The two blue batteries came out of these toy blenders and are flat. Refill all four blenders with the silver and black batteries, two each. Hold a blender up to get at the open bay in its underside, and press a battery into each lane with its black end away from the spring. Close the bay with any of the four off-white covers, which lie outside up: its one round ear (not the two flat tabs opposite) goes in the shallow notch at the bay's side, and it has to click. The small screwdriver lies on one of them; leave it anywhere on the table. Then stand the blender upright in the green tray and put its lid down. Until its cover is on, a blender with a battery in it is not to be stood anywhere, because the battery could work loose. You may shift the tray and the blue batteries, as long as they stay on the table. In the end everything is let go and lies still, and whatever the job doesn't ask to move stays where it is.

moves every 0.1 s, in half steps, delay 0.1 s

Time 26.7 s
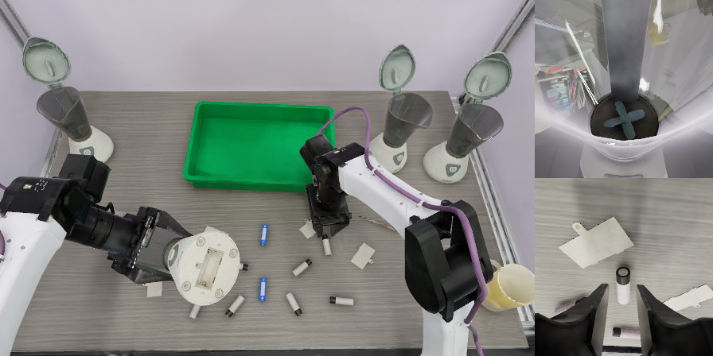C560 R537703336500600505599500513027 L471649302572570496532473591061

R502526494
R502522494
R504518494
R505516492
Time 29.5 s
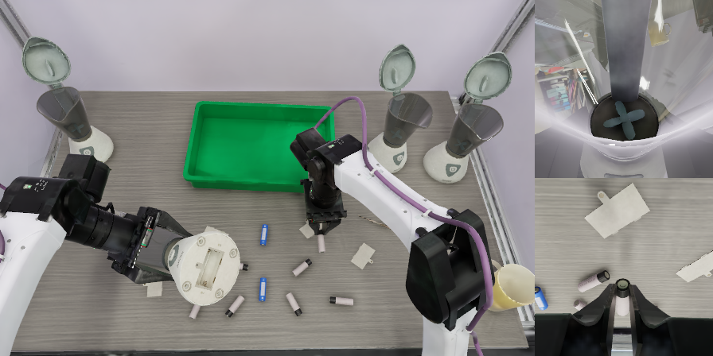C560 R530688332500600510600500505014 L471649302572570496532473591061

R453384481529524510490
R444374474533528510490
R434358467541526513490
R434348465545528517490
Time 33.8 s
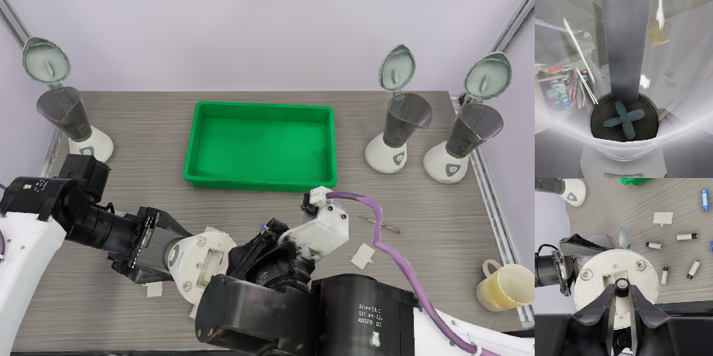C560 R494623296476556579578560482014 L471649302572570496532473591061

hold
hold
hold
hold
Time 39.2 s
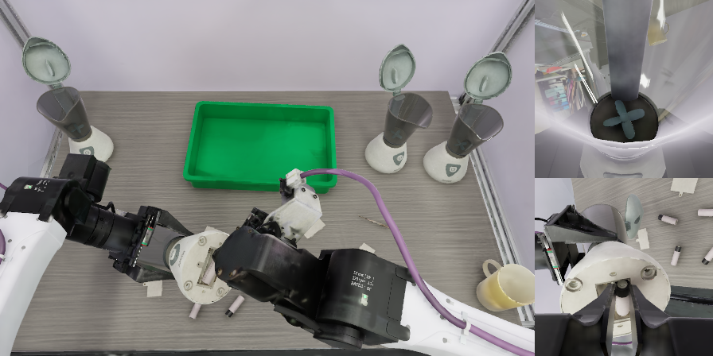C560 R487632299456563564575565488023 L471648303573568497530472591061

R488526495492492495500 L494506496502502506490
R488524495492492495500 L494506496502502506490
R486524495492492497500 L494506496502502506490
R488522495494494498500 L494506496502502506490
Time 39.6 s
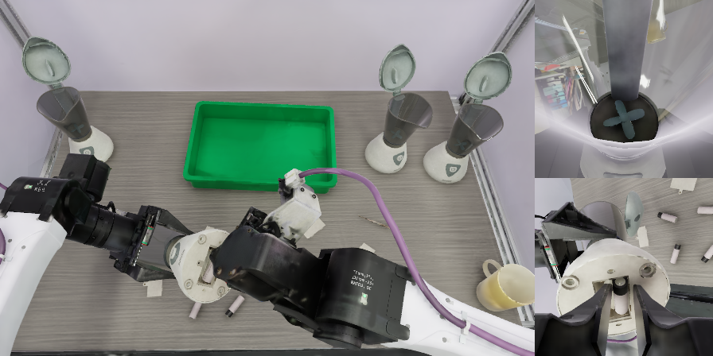C560 R487633298456564563576564488022 L471648303573568497530472591061

R494512494496496496507 L494506496502502506490
R501500492498498496507 L494506496
R511490489498500494511 L496506496
R521478485500502496507 L496504498
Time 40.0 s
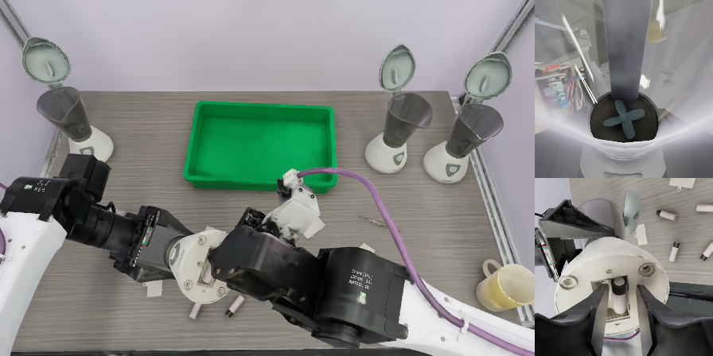C560 R487633298457566562577562488029 L471648302573568496530473591061

R528470476502504498505 L496506500
R532464470 L496506500
R528466472506506504500 L496508502
R524466476509508509500 L496508502
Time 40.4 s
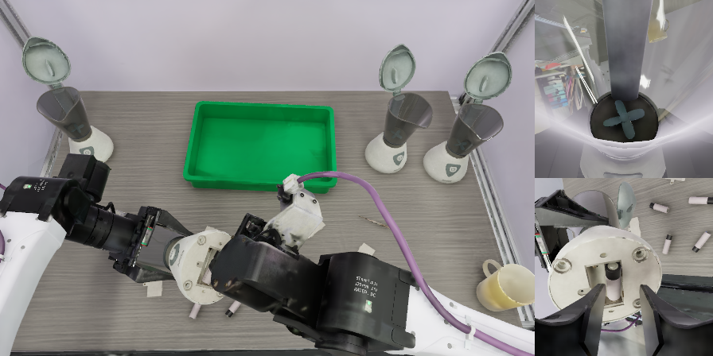C560 R489632293458568560580560489033 L471648302573568496531473591061

R521468487511506513493 L496508502
R520472497511504515493 L496508502
R515484509511502515476 L496508502
R505490512513500517480 L496506502
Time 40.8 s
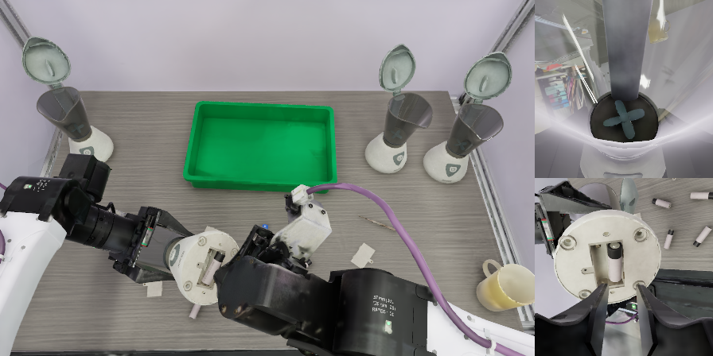C560 R491630290455565562577563490022 L471648302572569496531473591061

R493494518513500519486 L498504502
R486496521515498519500 L498504502
R487488519513500517500
R487486519511500515500
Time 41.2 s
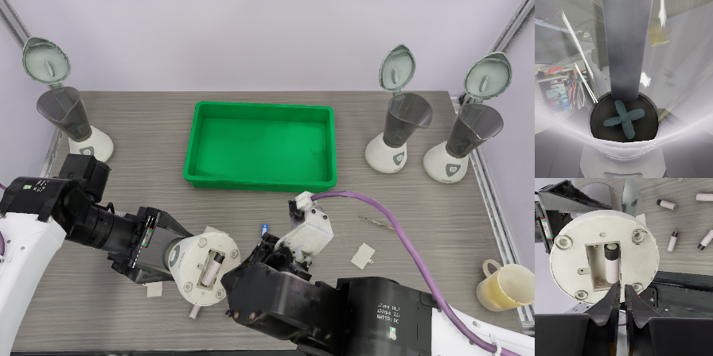C560 R489633290452561563575566494006 L471649302571570496532473591061

R489484519509500515500
R490490521507502511500
R493496520505502508500
R491494517505500508500
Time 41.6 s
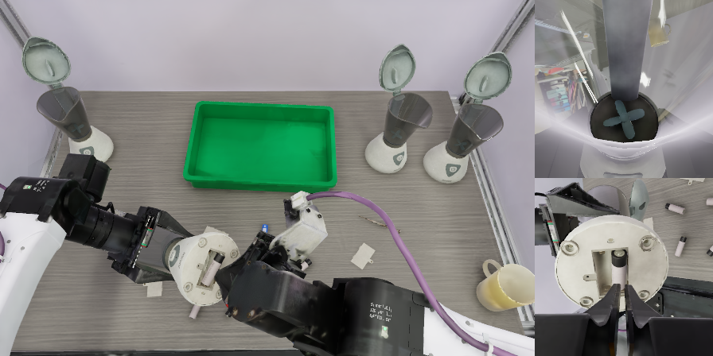C560 R487632292450558564573568495006 L471649302571570496532473591061

R493496514506500506500
R495500512504500504500
R497500508
R499500508
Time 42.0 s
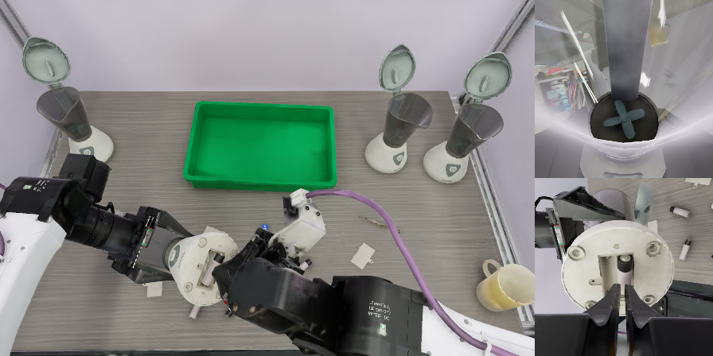C560 R487632293449557564572570496006 L471649302571570496532473591061

R499500508
R499500508
R500500506
R500498504
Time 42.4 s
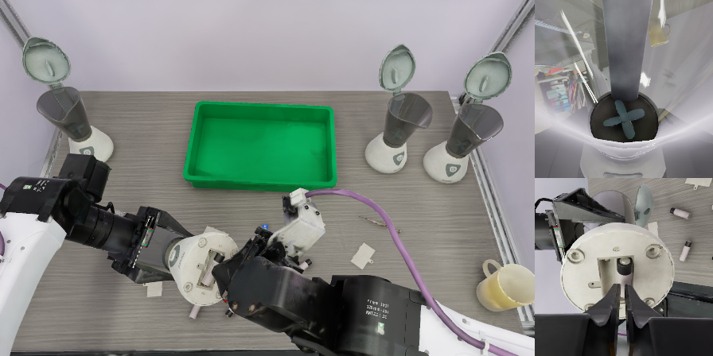C560 R486633294449556565572570496006 L471649302571570496532473591061

R502494500
R502492498
R504492498
R504494498
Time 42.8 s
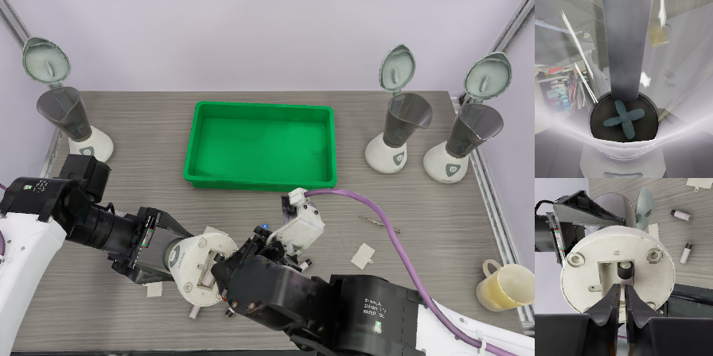C560 R486632294449556565571570496006 L471649302571570496532473591061

R502496498
hold
hold
hold
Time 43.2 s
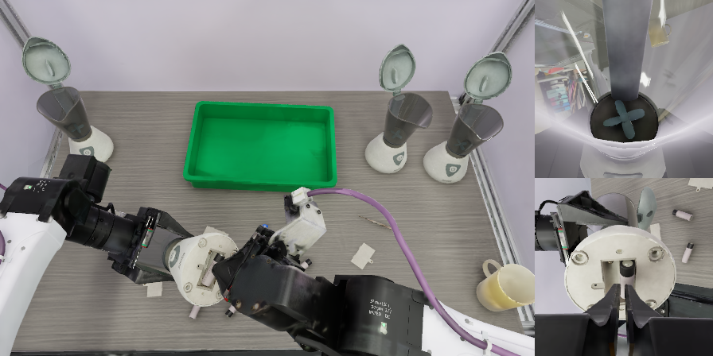C560 R486632294448555565571571496006 L471649302571570496532473591061

R498506500
R498508500
R496510500
R494514502500500496500
R492514501
R490516501498500496500
R488520503
R486524503499500492500
R482528505499500492500
R478532504499500490500
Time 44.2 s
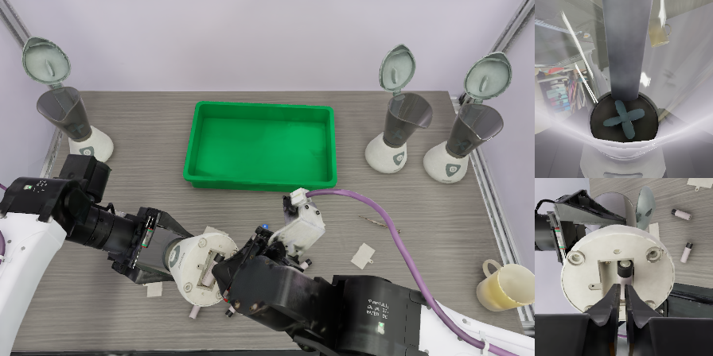C560 R486633294449556565572570496006 L471649302571570496532473591061

R482526505499500492500
R482522505498500494500
R480524505499500492500 L502496498
R480524505499500492500 L502496498
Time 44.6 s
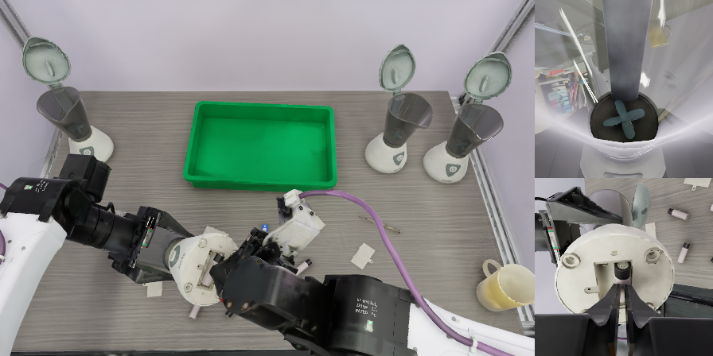C560 R485635294450557565573569496006 L470650302571571497532472590061

R477524506499500492500 L502494498
R480522505498500494500 L504492498496500494490
R482520505 L506490496496500494490
R482520505 L506490496496500494490
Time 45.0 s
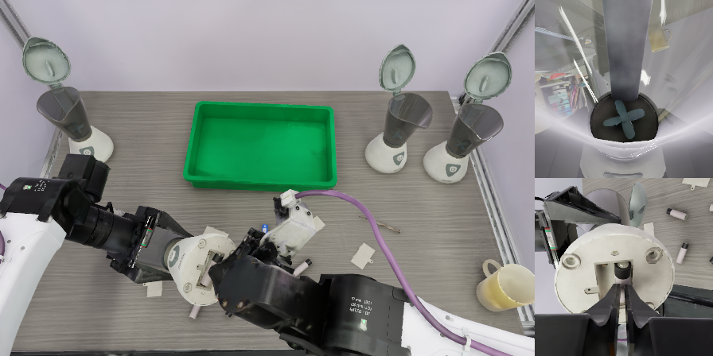C560 R485636294450558564573568496006 L470650303570572497533472590061

R482520505 L506490496496500494490
R482520505 L506490496496500494490
R482520505 L506490496496500494490
R484518503 L506490496496500494490
R488514503 L506492496496500494490
R488514503 L506492496496500494490
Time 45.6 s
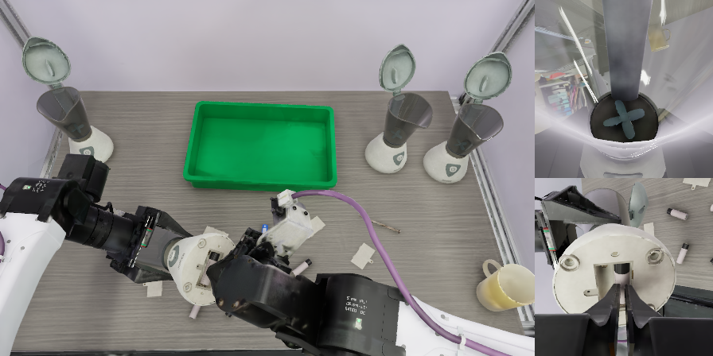C560 R484636294450558564574568496006 L470650303570571497532472590061

R500504494 L506492496496500494490
R513494487 L506492496496500494490
R532482476 L506492496496500494490
R552470468 L506492496
R563468464499500490500 L499496492500500498490
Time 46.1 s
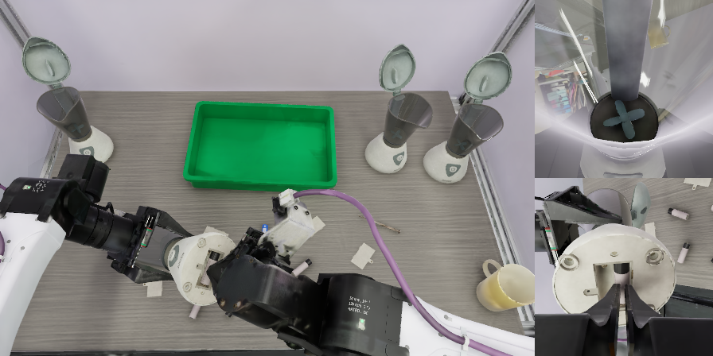C560 R485634293449557564573569496006 L471648302573568496531472591061

R573474465499500484500 L489502491506498502490
R570496481502496472508 L475510484514496507490
R565512493503492464508 L466518476519494511490
R556530506503486458521 L467524482517496515490
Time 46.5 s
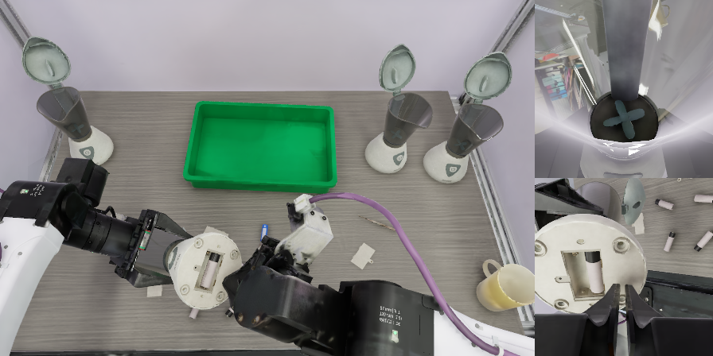C560 R492634289453563562579561498012 L472645298578563497528470591061

R549542517501480454515 L472528494515498517490
R540558525497476452511 L477532506511500519490
R534568526493474451500 L479538513509500519490
R532576524487472453500 L479536513509500519490
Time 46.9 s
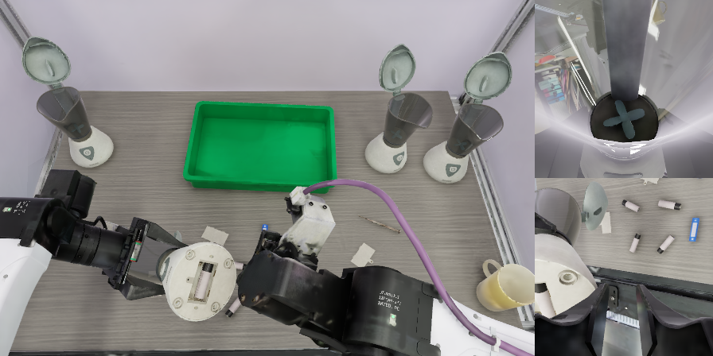C560 R498641293462572558590544504027 L471644296578562499527467591061

R533578522485470455500 L479538513509500519490
R535584518481468457500 L479536513509500519490
R535592515479466456500 L483532513507500519490
R536602507477464458500 L485528511507500519490
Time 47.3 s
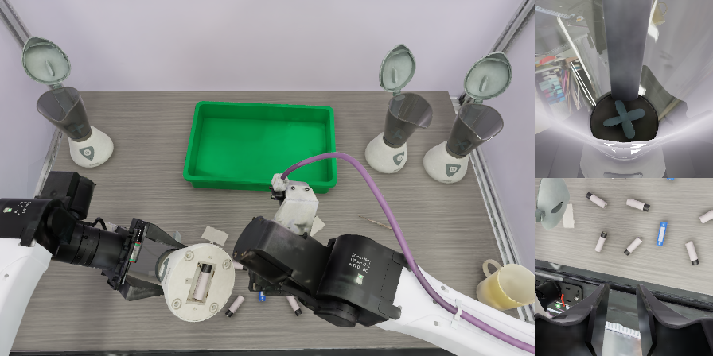C560 R502651299470582549595528512027 L470645296578563500527466590061

R536608501475462458500 L487524507503500516490
R527580492480470471500 L490520505501500514490
R525576490482470473500 L492514501499500510490
R525576488482470475500 L496508502500500506490
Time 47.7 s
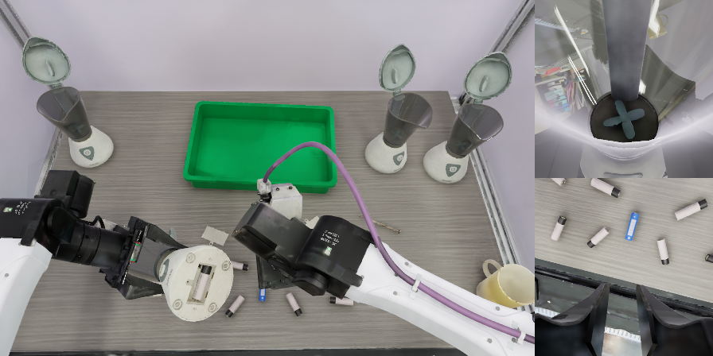C560 R506664300479591537596514523027 L468648297574567501530466589061

R521564489483476479500
R527574490482476477500
R531578486479476479500 L502496500
R529564484483478481500 L502496500
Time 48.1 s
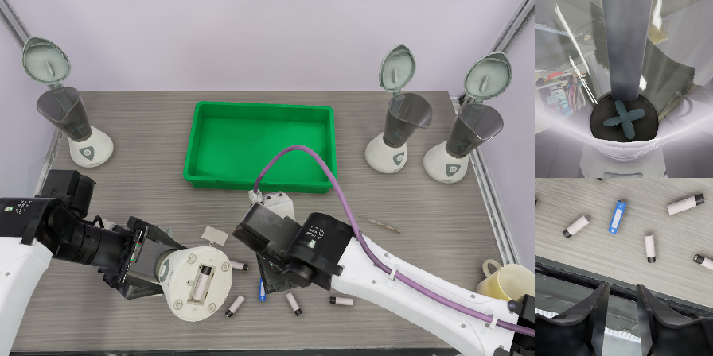C560 R509674300484595527594506533027 L468649297573569501530467589061

R533570482481478481500 L502496500
R531566480481478483500 L502496500
R534566478481480483500 L502496500
R531562480483484485500 L502496500
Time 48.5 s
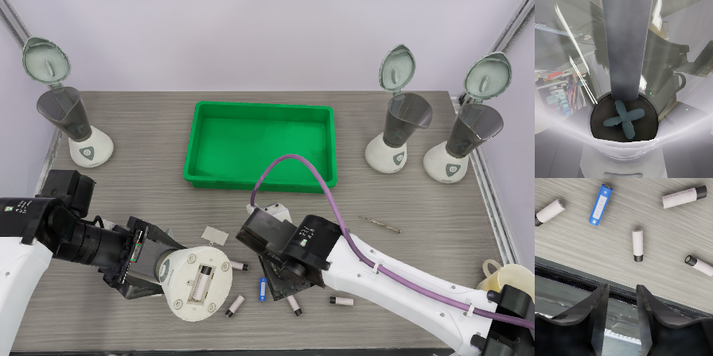C560 R514683298490598518591501541027 L468649297573569501530467589061

R523554482485488487500 L502496500
R519544483489490491500 L500496500
R517538487491492491500 L500496500
R517534487490494493500 L500496500
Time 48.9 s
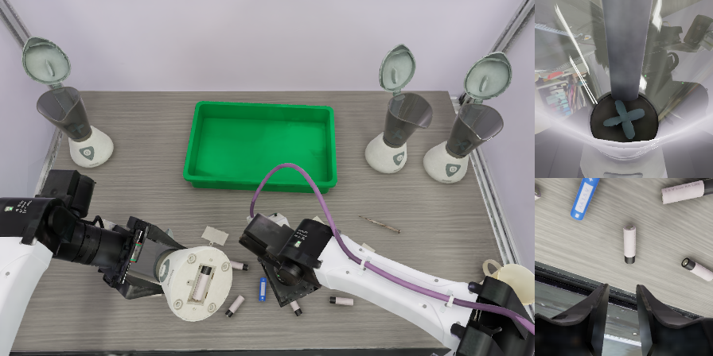C560 R516690297493599513589500546027 L468649297573569501530467589061

R517530489492496493500 L502496500
R517528487492496493500 L502496500
R517526487493496491500 L502496500
R517526487491496491500 L502496500
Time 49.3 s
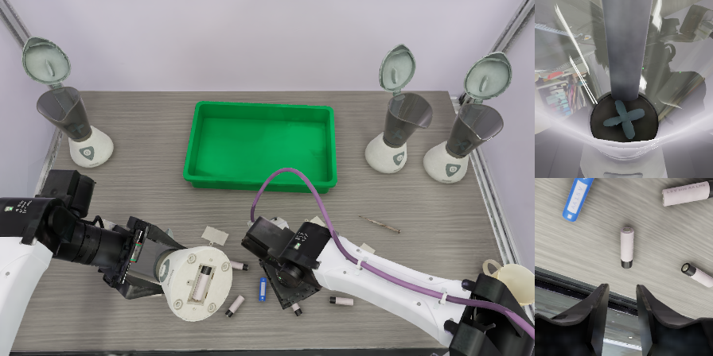C560 R517693296494599512588500548027 L468649297573569501530467589061

R515524487491498491500 L502496500
R515518487493498491500 L502496500
R515512487494500494500
R513510487494500494500
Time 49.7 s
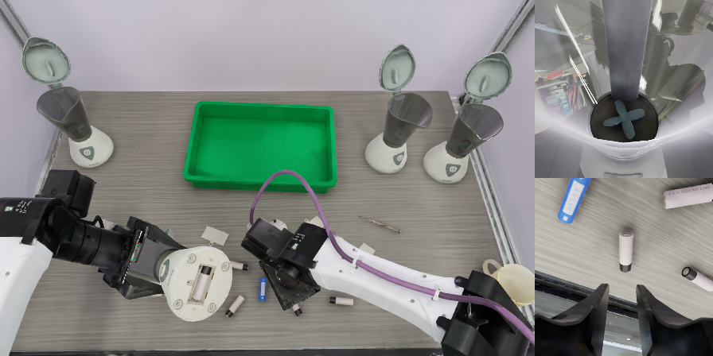C560 R517694296494599511587500549027 L468649297573569501530467589061

R515510487494500494500
R513508487494500494500
R513506487494500494500
R511504491494500496500
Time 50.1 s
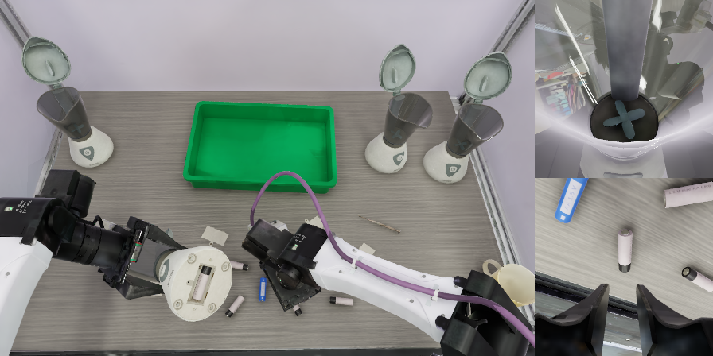C560 R518695296495599510587499549027 L468649297573569501530467589061

R511504493496500496500
R509502493
R506502494
hold
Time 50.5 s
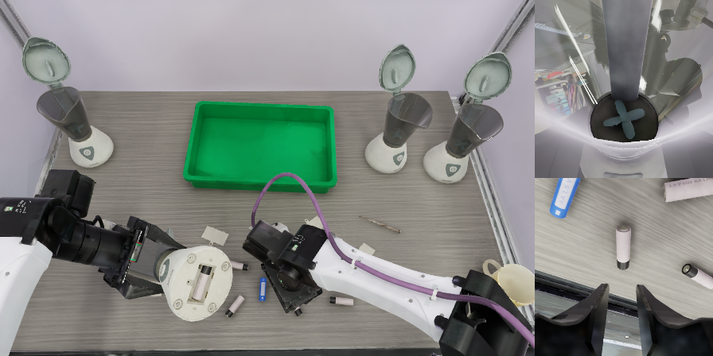C560 R519696295497600508587499549027 L468648297573568501530466589061

hold
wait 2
R500516498
R502530494500502500500
R500538494
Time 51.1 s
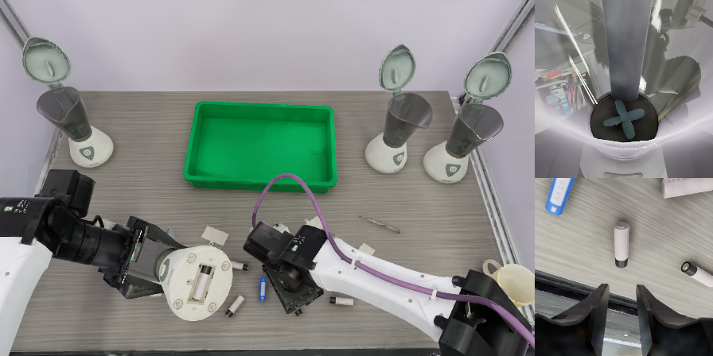C560 R521697294498600507587498549027 L468648297573568501530466589061

R494534500
R485526507504504506500
R481522509505504508500
R481520511505504508500
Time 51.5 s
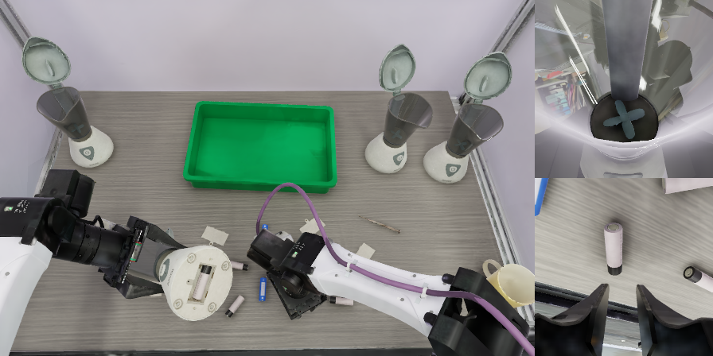C560 R522702293500600506587497549027 L468648297573568501530466589061

R481520509506502506500
R483516509504502506500
R483516509504502506500
R485516509504502506500
